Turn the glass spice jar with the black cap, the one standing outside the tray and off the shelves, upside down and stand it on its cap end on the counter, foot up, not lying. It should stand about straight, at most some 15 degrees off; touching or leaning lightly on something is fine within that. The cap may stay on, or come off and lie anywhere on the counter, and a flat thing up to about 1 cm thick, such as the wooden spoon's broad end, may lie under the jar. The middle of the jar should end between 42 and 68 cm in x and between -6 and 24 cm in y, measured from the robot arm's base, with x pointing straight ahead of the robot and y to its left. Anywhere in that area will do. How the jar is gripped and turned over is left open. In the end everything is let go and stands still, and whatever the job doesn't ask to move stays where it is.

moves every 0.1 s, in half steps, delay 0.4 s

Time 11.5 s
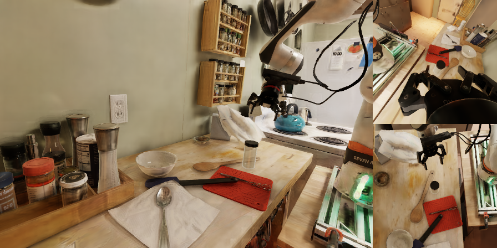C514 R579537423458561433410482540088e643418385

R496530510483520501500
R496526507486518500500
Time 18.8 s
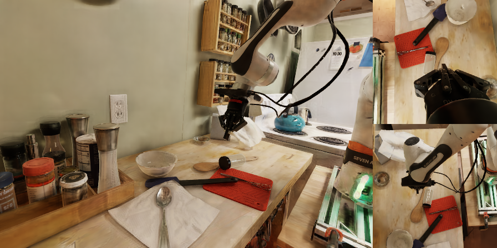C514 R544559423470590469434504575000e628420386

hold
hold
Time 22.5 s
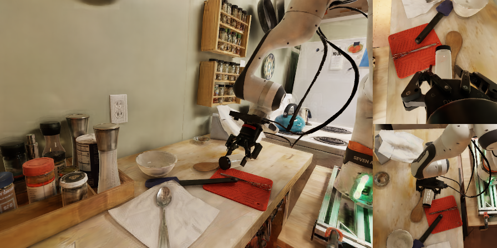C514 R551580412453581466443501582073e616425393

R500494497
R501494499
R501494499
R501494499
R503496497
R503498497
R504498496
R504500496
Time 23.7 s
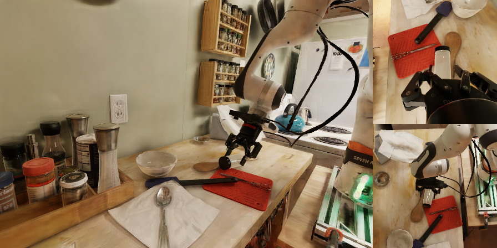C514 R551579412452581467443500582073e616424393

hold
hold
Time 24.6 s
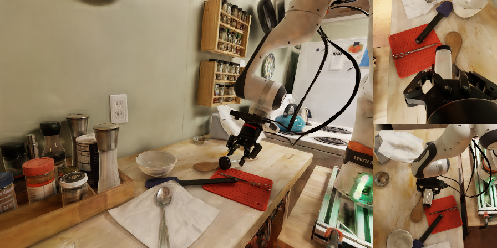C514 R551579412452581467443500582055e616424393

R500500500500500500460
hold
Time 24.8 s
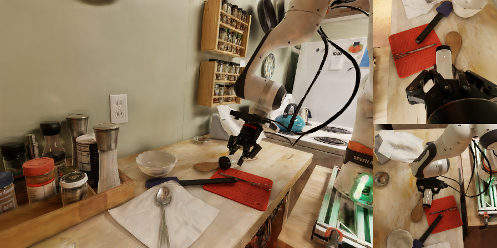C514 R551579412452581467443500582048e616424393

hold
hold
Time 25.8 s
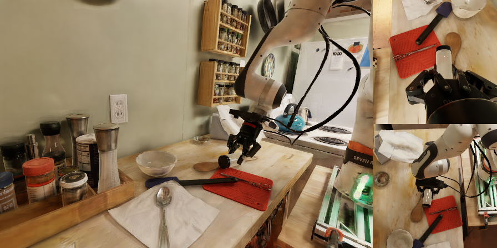C514 R551577412454582467443501582048e618423391

R497456535537500461490
R496462543536500462490
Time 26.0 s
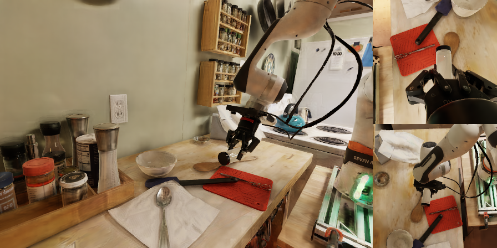C514 R551573413461588471442502582048e622422388

R494466550536500459490
R490470554533500459490
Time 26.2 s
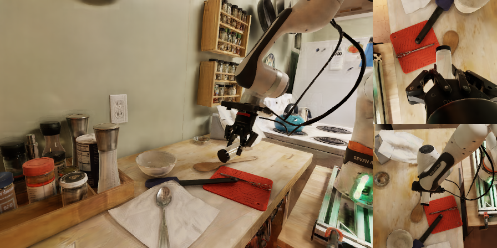C514 R550569414471593478441501581048e626420384

R485470557531500458490
R478474562531500458490
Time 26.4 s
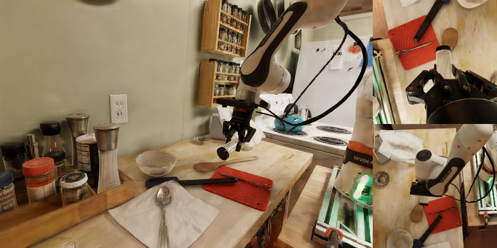C514 R550566416481597486441500580048e628419382

R474480563531498458490
R469488565531498458490
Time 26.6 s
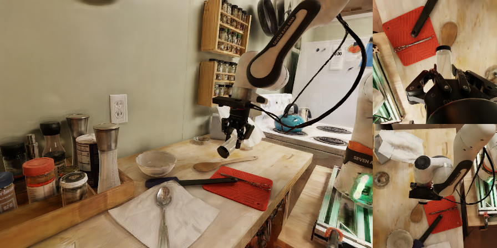C514 R550564418491600495440498580048e629419381

R465496566530498457490
R462500566531498455490
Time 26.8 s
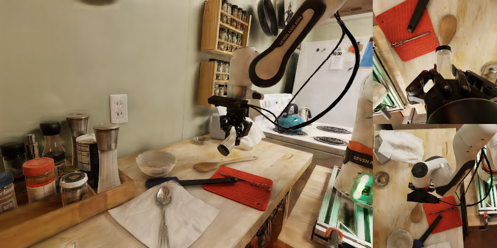C514 R550562421502600504440498580048e629419380

R460504566530498454490
R457510564530496454490
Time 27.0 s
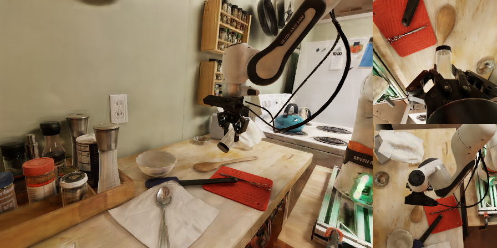C514 R550559424512599512440497580048e627420381

R455514562528496455490
R454520561531496455490
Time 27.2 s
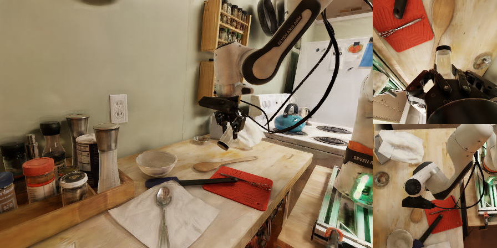C514 R550557428522595521439497579048e624421383

R455524562531496455490
R455530559531496455490
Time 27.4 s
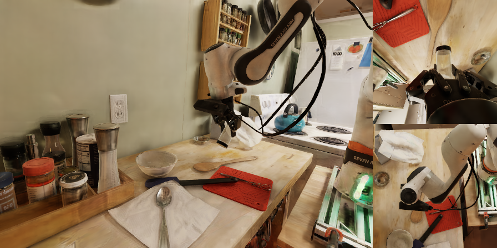C514 R549556432532590528439497579048e618423386

R458536559531498455490
R462550555527498460490
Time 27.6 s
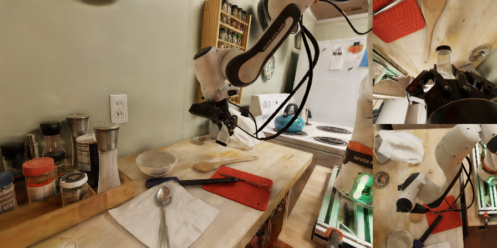C514 R548556436541584535438498579048e612425390

R465558549523498464490
R469552539516498474490
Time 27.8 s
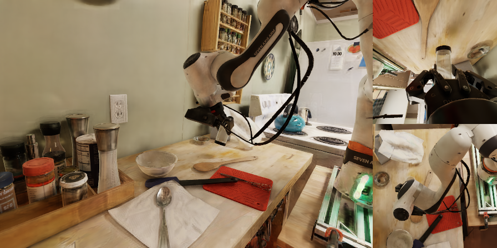C514 R546556439549576542437498578048e605429392

R474548531511498483490e431568504
R478540523505498489490e450550497
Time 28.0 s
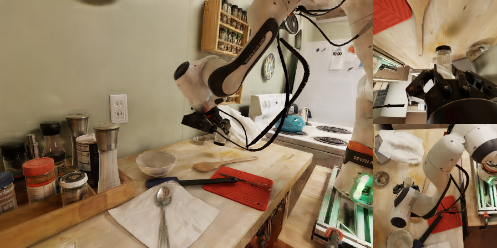C514 R545557442556567548437498578048e598434395

R481532520503498491490
R483526515501498493490
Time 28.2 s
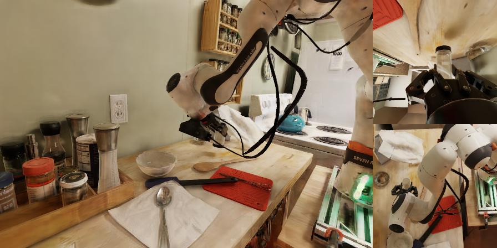C514 R544561444561560551437499577048e591440396

R485528513
R488530513
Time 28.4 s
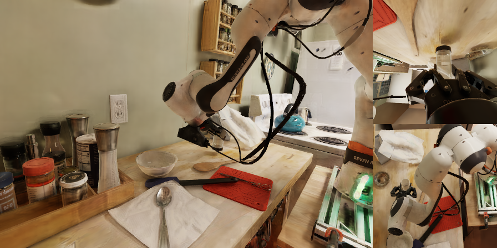C514 R543564445563557552437499578048e587444397

R489534512
R489536512e471530492
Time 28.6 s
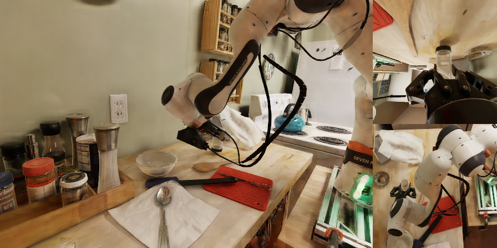C514 R543565446564556553437499577048e586445396

R489532512e473528491
R486528509
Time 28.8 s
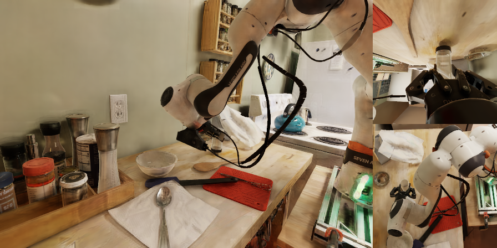C514 R542566446564556553437499577048e585446396

R486524506
R486522506
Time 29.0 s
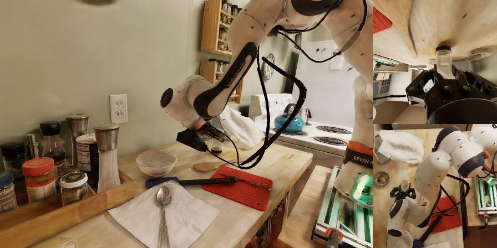C514 R542567446564555553437499577048e584446396

R487520507
R489522509
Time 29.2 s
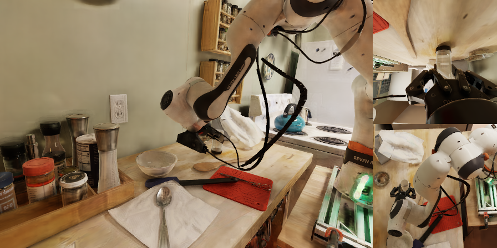C514 R543568447564554554437498577048e583447395

R490520507
R493516504
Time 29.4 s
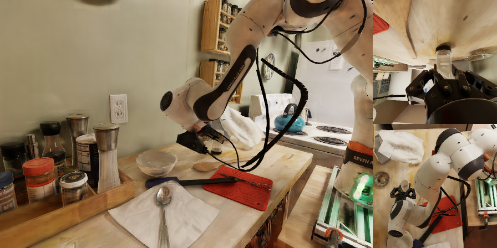C514 R542568446564554554436498577048e583447395

R496512502
R499512499
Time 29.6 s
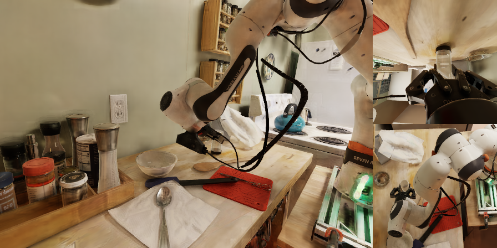C514 R542569447564554554437498577048e583448395

R499510499
R500510497
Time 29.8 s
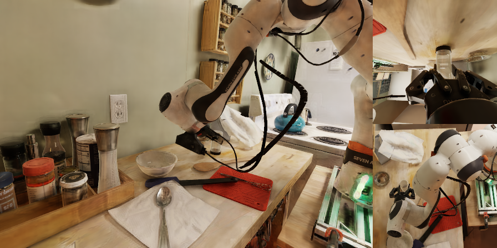C514 R541570447564554554436499577048e582449395

R500510497
R500510497
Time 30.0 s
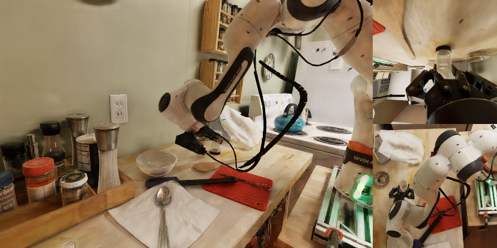C514 R541570448565554554436499577048e582449395

R501510496
R507504501497500500515
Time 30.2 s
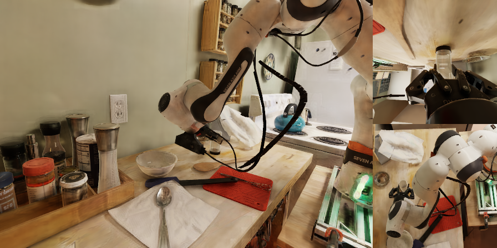C514 R541570448565554554436499577048e581449395

R511496505497500500515
R511496505497500500533
R511496505499500501526
R509496503499500501517
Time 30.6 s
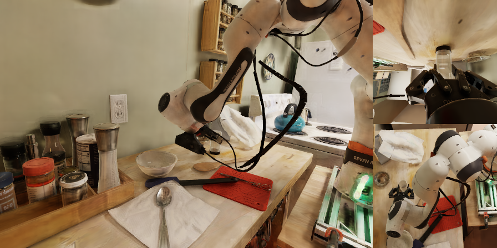C514 R541570448565554554436499577048e581449395

R508496500499500501508
R508496500
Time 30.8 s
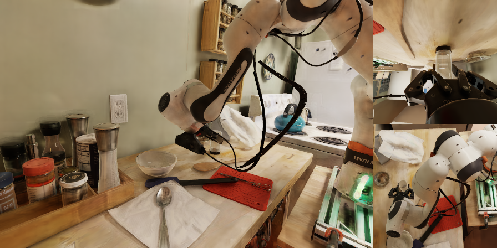C514 R541570448565554554436500577059e581449395

R508496500
R508496500
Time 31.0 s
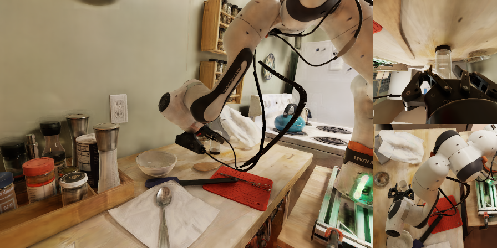C514 R541570449565554554436500577076e581449395

R508496500
R508496497
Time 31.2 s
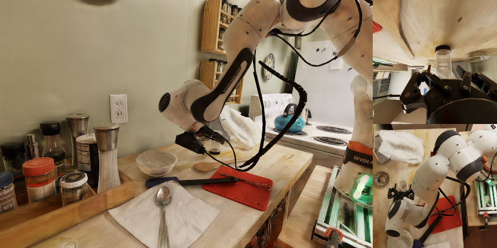C514 R541570449565554554437500577081e581449395

R508494497
R507494496
R488476483500498500508
R471462473500498500508
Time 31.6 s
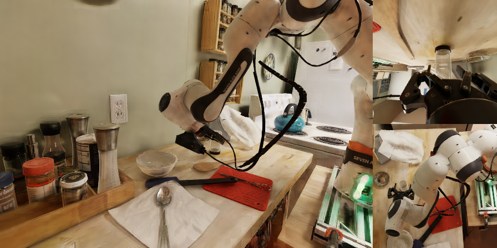C514 R541570449565554553437500577081e582449395

R455430460500500500506
R448404454
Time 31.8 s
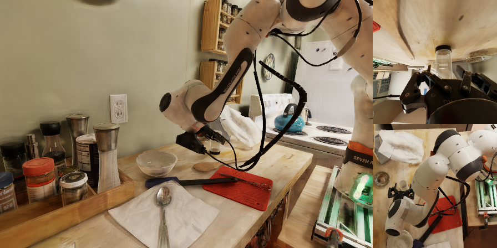C514 R542570449565554553437500577081e582449395

R446378458e511476456
R451366465e516472457
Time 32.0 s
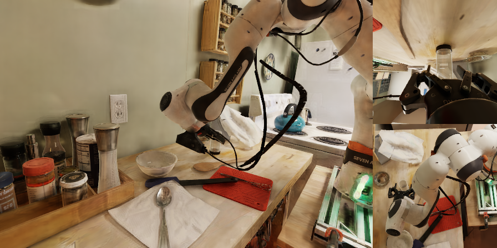C514 R541569448564555553436500577085e582448395

R467402477
R481440491
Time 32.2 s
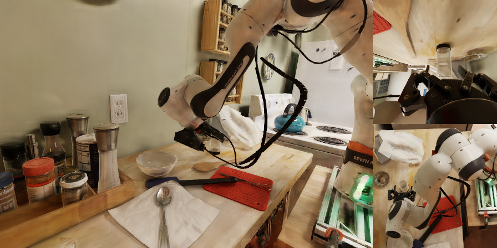C514 R539565446563556553436499577088e584447394

R493478499
R497496506503502494500
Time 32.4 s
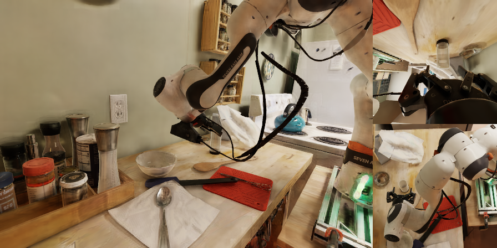C514 R535556442563556553436499577088e585444391

R499500504503502494500
R496500502503502494500
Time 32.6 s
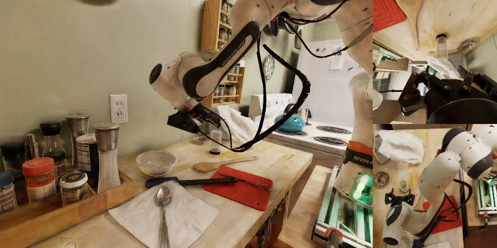C514 R532548440563557554436499576088e587442389

R494502500503502494500
R492502500
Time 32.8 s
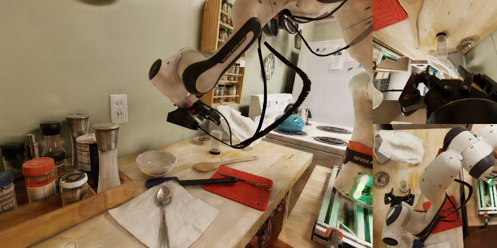C514 R532546440562557553436499576088e588441388

R490502499
R493500502
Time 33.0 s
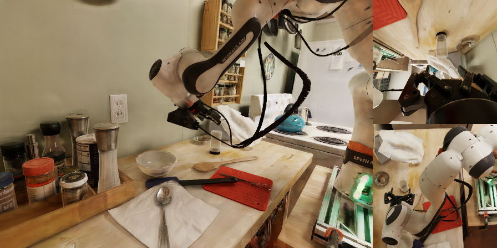C514 R533546440563556553436499577088e588441388

R496500502
hold
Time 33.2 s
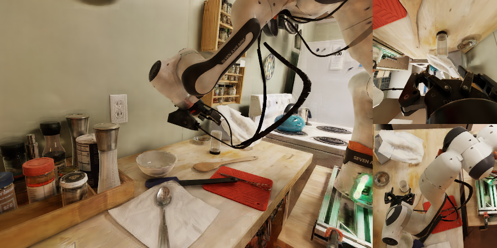C514 R533546440564555554436500577088e587441388

hold
hold
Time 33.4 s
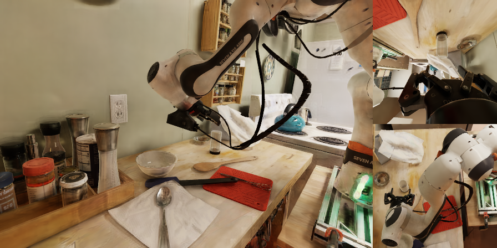C514 R532547440564554554436500577088e586442388

hold
hold
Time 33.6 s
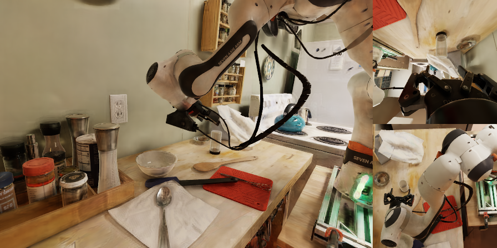C514 R532547440565554554436500577088e585443388

hold
hold
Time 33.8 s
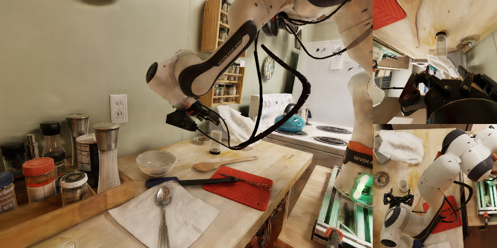C514 R532547440565554553436500577088e585443388

hold
hold
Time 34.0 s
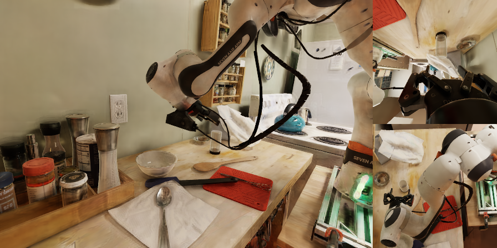C514 R532547440565554553436500577088e585443388

hold
hold
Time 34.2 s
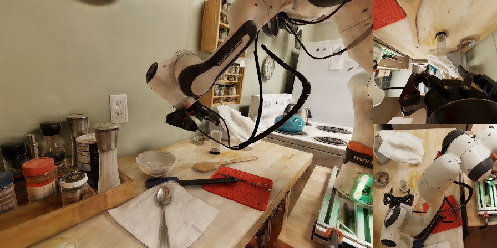C514 R532547440565554553436500577088e585443388

hold
hold
